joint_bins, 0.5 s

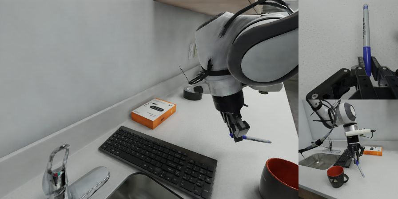R joints 4 6 -11 -127 -16 115 -33, 442 -113 82, -34 -22 -92, -57 82 1, 13. Camera 456 341 375, 52 -74 -43, -82 -57 0

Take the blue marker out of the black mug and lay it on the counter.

128 155 126 138 122 134 133 1
